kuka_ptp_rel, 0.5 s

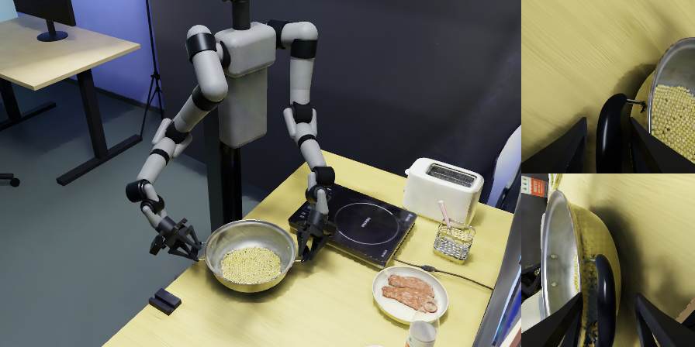R joints 41 16 59 -105 64 69 -34, 278 -420 70, 83 27 -48, -37 -38 -85, 43. L joints -2 -13 -27 -70 3 39 -22, 518 -181 70, 30 -73 -62, -61 -64 46, 35. Torso joints 720. Base. Camera 1219 -1015 1107, -61 56 -56, 68 73 0

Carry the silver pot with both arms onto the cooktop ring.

R: PTP_REL {A1 -0.20, A2 -0.05, A3 -0.12, A4 0.08, A5 0.08, A6 0.09, A7 -0.19}
R: GRIP(0.0)
L: PTP_REL {A1 -0.04, A2 -0.04, A3 0.10, A4 0.01, A5 -0.06, A6 -0.15, A7 -0.61}
L: GRIP(0.0)
